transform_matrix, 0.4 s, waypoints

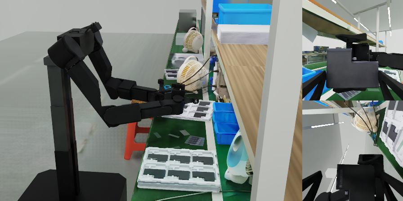R 517 26 197, -4 100 8, -3 7 -100, 99. L 481 39 177, 50 -76 42, -84 -54 1, 87. Camera 579 -1760 805, -11 93 -34, 99 11 0
right matrix: 0.999 -0.031 -0.039 0.517 0.041 0.075 0.996 0.026 -0.028 -0.997 0.076 0.197; gripper: 0.099
left matrix: -0.219 -0.839 0.499 0.481 0.357 -0.544 -0.759 0.039 0.908 0.012 0.419 0.177; gripper: 0.087

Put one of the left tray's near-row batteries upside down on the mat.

right matrix: 0.998 -0.040 -0.043 0.511 0.046 0.070 0.997 0.028 -0.037 -0.997 0.071 0.192
left matrix: -0.219 -0.839 0.498 0.481 0.355 -0.544 -0.760 0.039 0.909 0.010 0.417 0.175; gripper: 0.074
